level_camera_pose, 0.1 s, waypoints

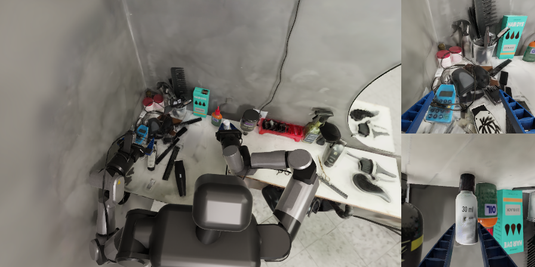R 154 992 663, -1 40 92, -100 4 -3, 34. L -253 965 567, 31 27 91, 95 0 -32, 101. Camera 1081, 2 85 52, 100 -2 0
R538748416499540592400504497034 L437741392531527591595500468101

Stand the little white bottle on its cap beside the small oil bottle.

R538748416499542591400504497058
